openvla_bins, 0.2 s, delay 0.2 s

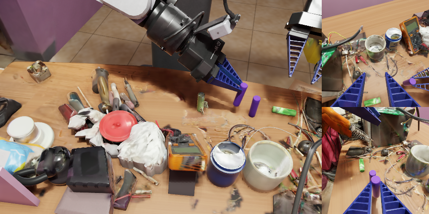R 176 -47 561, 82 56 7, -43 70 -57, 16. L 267 -59 471, -36 93 3, -89 -35 30, 38. Camera 501, -1 -63 -78

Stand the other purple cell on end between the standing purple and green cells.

128 132 132 128 127 128 0 128 128 128 128 128 128 97
